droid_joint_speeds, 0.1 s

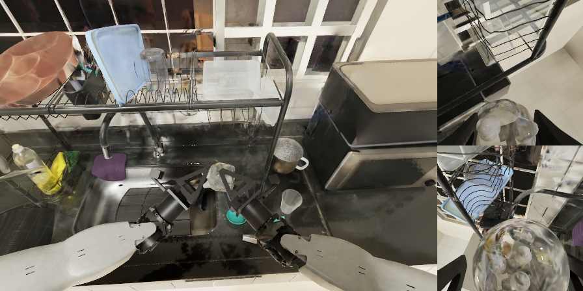R joints -21 -45 65 120 -118 26 11, 465 41 308, 73 65 20, 26 0 -96, 89. L joints 34 63 -78 -115 125 -24 40, 477 91 315, 61 -70 37, -52 0 85, 52. Torso joints -119. Base. Head 0 49. Camera 158 59 786, 66 -1 -75, -1 -100 0

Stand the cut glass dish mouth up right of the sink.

[0.00, 0.05, 0.00, -0.03, 0.00, -0.01, -0.04, 0.00, 0.00, 0.00, 0.00, 0.00, 0.00, 0.00, 0.00, 0.53, 0.000, 0.000, 0.000, 0.00, 0.00, 0.00]
